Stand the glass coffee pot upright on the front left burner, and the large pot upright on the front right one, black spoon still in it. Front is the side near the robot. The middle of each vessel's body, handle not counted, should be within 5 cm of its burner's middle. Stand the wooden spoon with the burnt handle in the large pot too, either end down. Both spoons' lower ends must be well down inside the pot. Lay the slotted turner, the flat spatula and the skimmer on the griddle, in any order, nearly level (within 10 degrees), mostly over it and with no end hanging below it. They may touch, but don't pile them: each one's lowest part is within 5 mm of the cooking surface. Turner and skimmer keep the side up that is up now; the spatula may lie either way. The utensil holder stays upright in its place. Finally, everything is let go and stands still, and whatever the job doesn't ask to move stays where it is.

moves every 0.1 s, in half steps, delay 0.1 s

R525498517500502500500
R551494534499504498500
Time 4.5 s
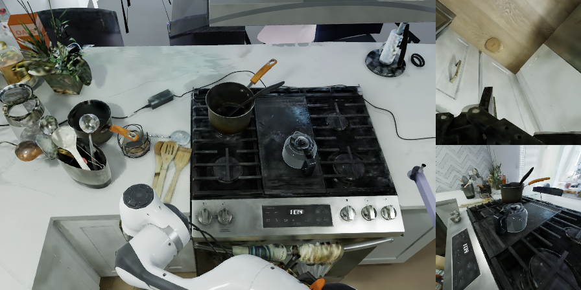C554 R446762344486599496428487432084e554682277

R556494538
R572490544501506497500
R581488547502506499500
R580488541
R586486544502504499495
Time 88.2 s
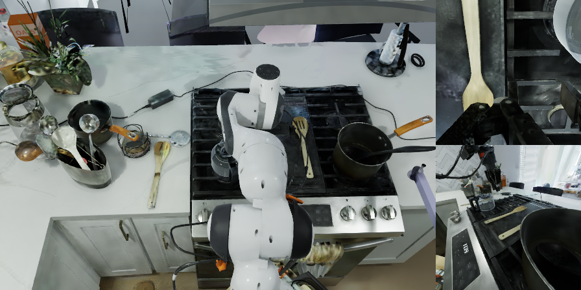C554 R534758455499599515400499497042e525675327

R424504447509506496500
R420504447509506496500
R416504445511506498500
R426502448511504498500
R421502449511504498500
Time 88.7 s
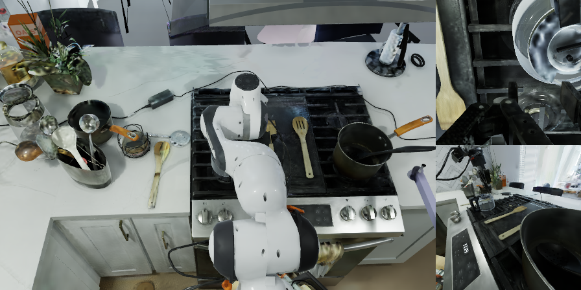C554 R519758449499598519400500499042e526673318

R419502446512504497500
R427502450511506498500
R423502448511506498500
R420502447511504498500
R428502452512504497500
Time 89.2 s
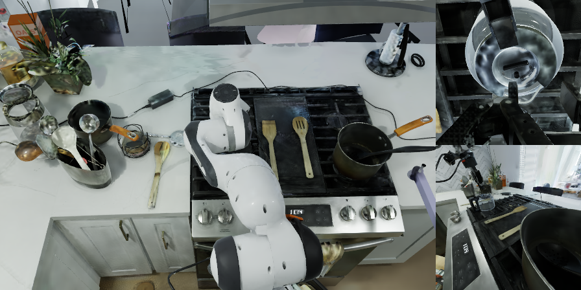C554 R505758443499597523400499500042e527672312

R423502452512504497500
R421502449512504497500
R429502453511504498500
R425502451512504497500
R423502452513506498500
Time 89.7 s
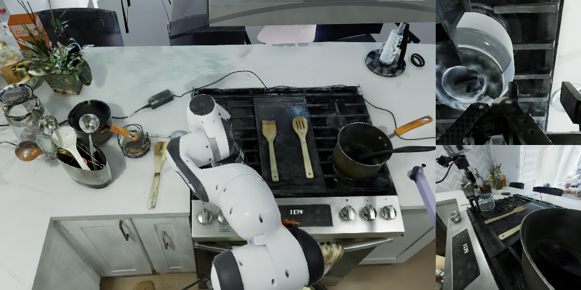C554 R490758437500596527400500500042e527672307

R432502454512506497500
R426502453512504500500
R423502452513504498500
R433502456513504498500
R429506453512504497500
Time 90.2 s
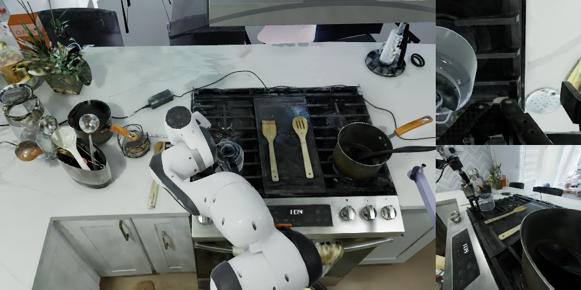C554 R475758431500595532400500501042e526672304

R426508453513504498500
R434508457512504500500
R431518457513504498500
R429526458513506498500
R437530462513504498500
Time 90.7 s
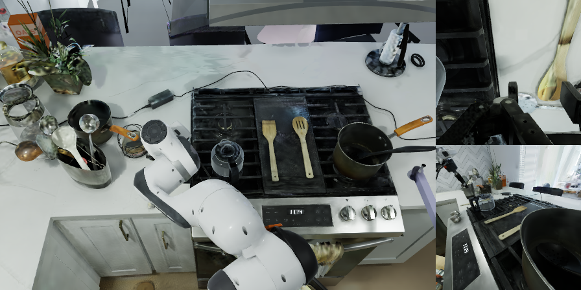C554 R461759425501593537400500502042e524672303

R436546465513504498500
R439560468515504497500
R449562474513504498500
R456572476512504500500
R465572480513504501500
